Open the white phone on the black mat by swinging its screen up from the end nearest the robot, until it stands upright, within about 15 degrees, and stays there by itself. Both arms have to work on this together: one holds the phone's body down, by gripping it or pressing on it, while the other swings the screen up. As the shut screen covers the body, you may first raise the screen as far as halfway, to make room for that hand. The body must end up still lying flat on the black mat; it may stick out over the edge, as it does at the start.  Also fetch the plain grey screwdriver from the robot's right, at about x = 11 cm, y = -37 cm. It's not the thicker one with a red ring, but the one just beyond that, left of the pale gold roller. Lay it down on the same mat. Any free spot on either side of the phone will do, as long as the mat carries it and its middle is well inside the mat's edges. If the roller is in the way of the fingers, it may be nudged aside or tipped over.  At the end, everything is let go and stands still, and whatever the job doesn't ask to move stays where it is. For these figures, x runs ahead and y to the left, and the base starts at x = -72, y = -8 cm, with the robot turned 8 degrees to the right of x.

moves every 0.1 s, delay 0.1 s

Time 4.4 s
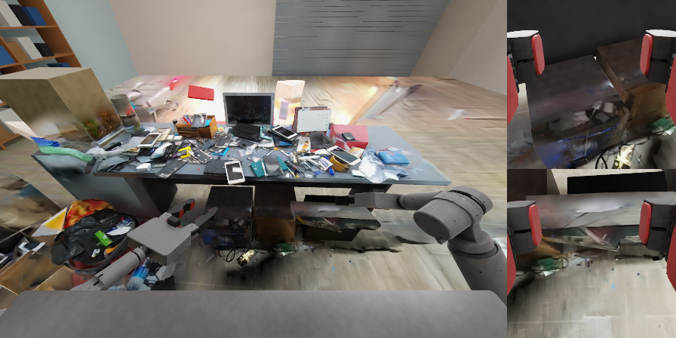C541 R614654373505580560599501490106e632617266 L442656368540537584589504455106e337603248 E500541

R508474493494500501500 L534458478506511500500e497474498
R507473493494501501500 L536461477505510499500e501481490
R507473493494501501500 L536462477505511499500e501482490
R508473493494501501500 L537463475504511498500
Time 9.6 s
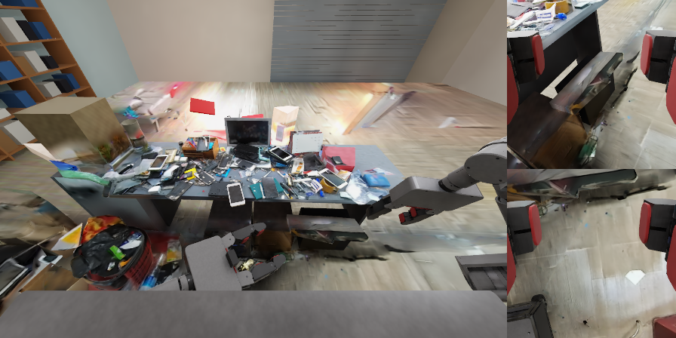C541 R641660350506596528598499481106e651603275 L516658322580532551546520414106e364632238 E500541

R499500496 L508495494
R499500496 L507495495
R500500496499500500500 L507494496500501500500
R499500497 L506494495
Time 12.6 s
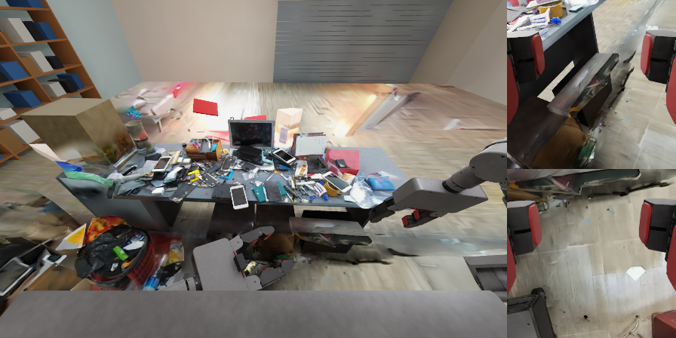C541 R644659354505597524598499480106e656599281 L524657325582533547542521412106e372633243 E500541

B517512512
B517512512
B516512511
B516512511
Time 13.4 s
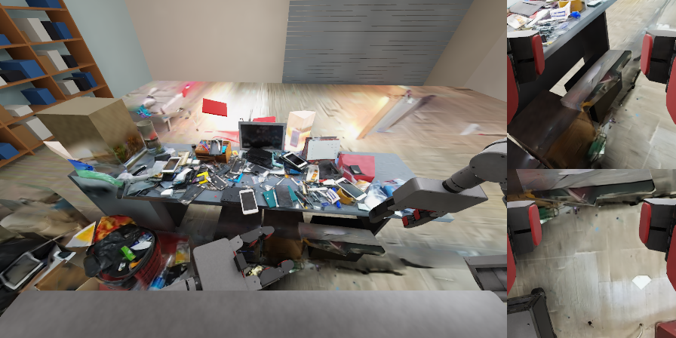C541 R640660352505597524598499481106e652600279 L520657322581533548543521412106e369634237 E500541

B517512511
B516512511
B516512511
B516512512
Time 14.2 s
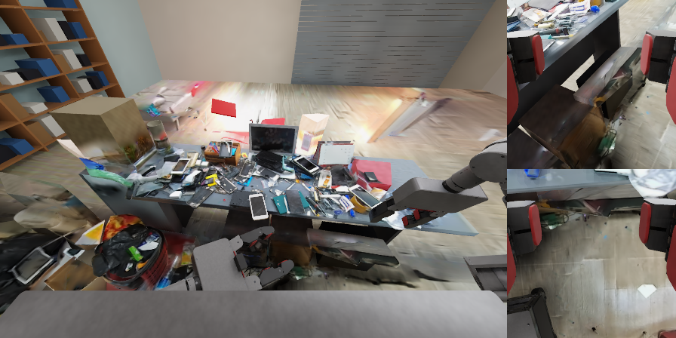C541 R638657351505597524598500481106e650597277 L518655320582533548543521412106e367631236 E500541

B517512511
B517512511
B516512512
B516512512
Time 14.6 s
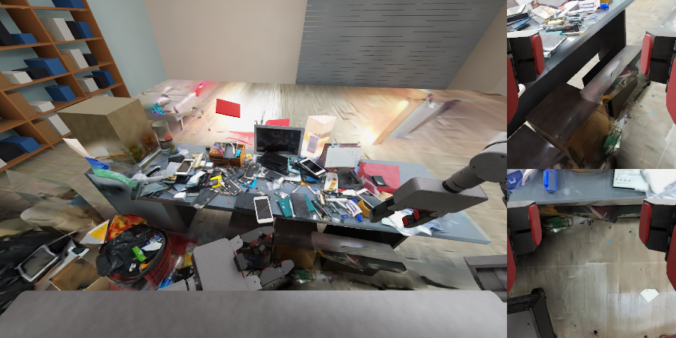C541 R644658348505597524598500481106e656598275 L524655319582533548543521412106e372632235 E500541

B516512512
B517512512
B517512511
B517512511
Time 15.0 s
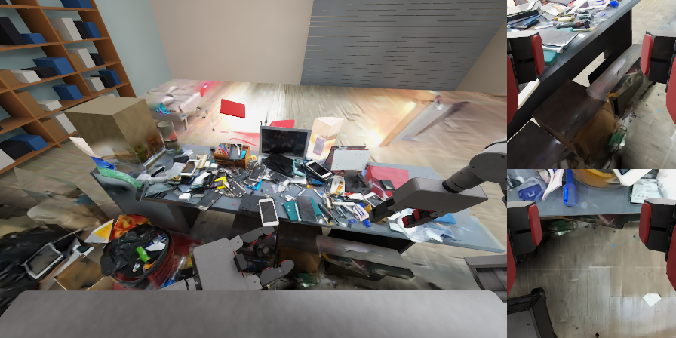C541 R640660351505597524598500481106e652600277 L521657320582533548543521412106e369634236 E500541

B517512511
B517512512
B516512512
B516512512
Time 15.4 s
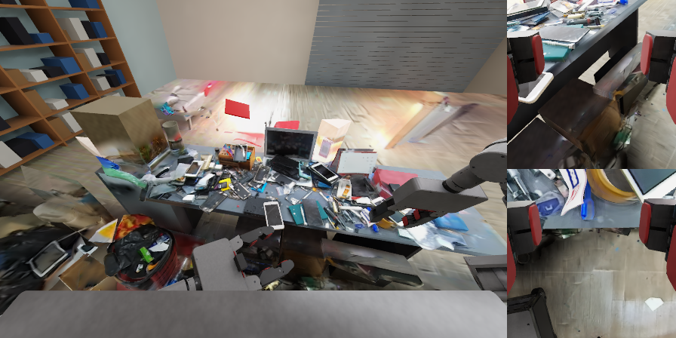C541 R642662352505597524598500481106e654602278 L522659322582533548543521412106e371636238 E500541

B516512512
B517512511
B517512511
B517512511
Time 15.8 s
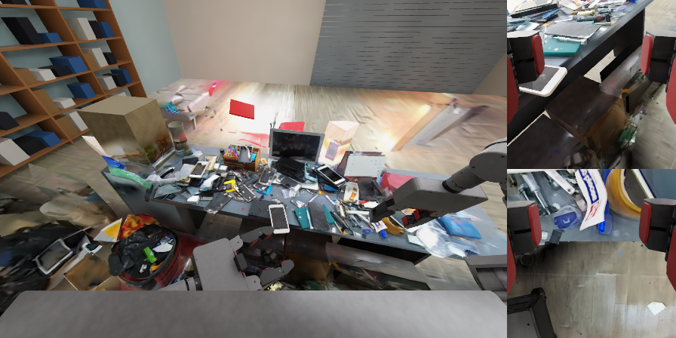C541 R641660353505597524598500481106e653600280 L521657322581533548543521413106e370634237 E500541

B517512512
B517512512
B517512512
B517512512
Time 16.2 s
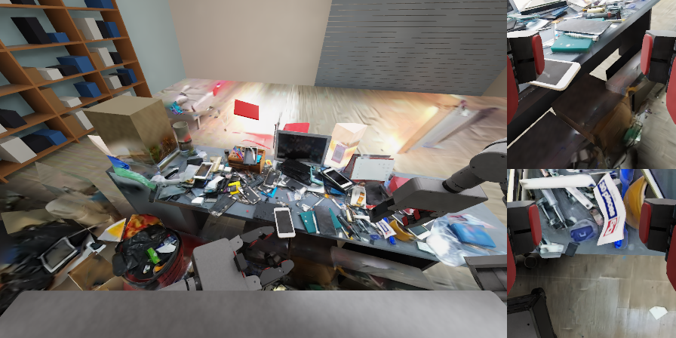C541 R641656351506597524598500480106e652596277 L521653322582533547542521412106e368630240 E500541

B517512511
B517512511
B516512511
B516512511
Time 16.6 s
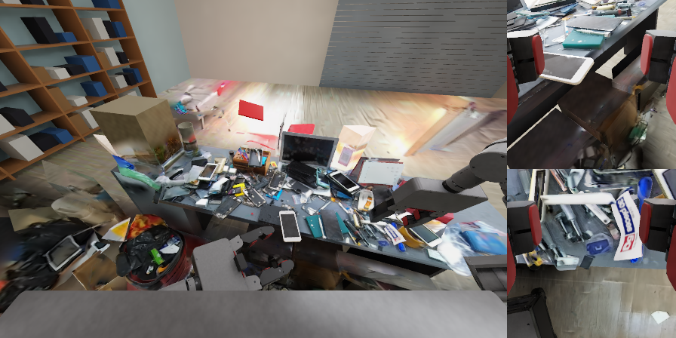C541 R642661353505597524598500481106e654601279 L522659323582533548543521412106e371635239 E500541

B516512512
B517512512
B517512512
B517512511
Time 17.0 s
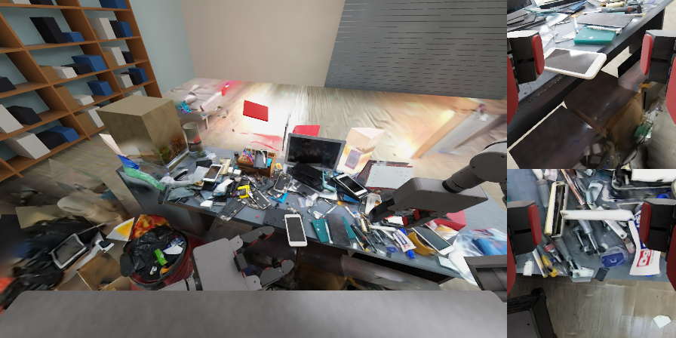C542 R643660348505597524598500480106e654600274 L523657319582533547542521412106e371634236 E500541

B517512511
B517512511
B517512512
B517512512
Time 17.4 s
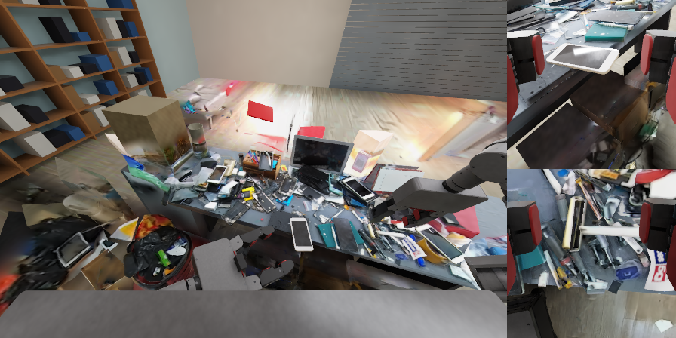C541 R640662351505597524598500480106e651602277 L520659322582533547542521412106e368636239 E500541

B517512512
B517512512
B513509509
B508506506
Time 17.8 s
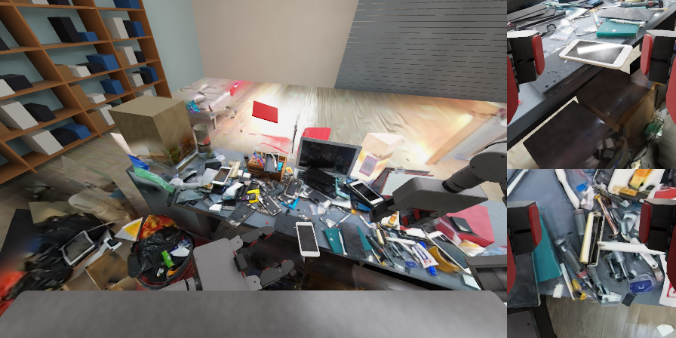C541 R641660353505597524598500480106e653600279 L521657323582533547542521412106e369634239 E500541

B505503503
hold
hold
hold
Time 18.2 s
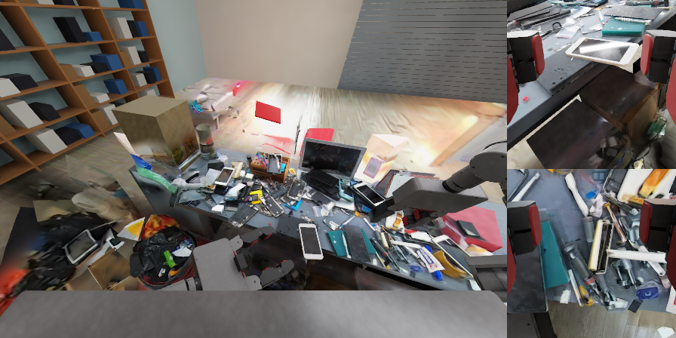C541 R644662350505597524598500481106e656602277 L524659320582533548543521412106e373636236 E500541

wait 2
R497505501497497500460
R496510503495495500460
R495512504495494500486
R496509504496495500468
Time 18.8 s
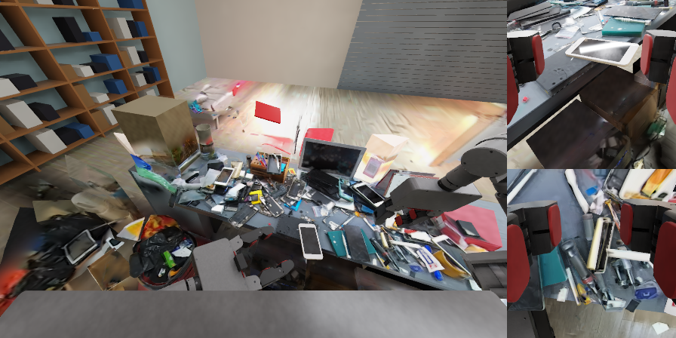C541 R644665350504598520599499485053e655601279 L524659320582533548543521412106e373636236 E500541

R496509504496495500500
R495511504496495500521
R495511504496495501500
R496510504496495501510e499490507
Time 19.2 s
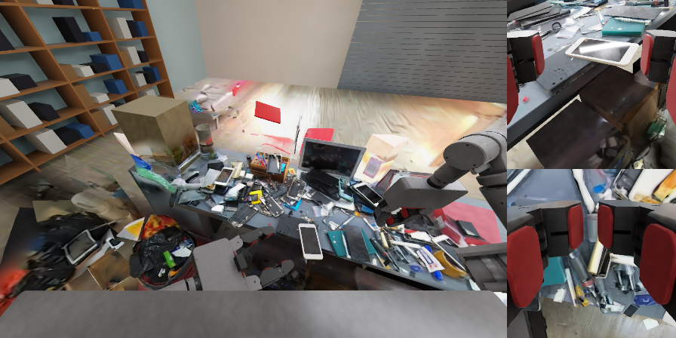C541 R642669352503599514600498492033e653599282 L524659320582533548543521412106e373636236 E500541

R497508504497496500500e500490506
R496508503497497500500
R498508502497497500514
R497506502498497500500
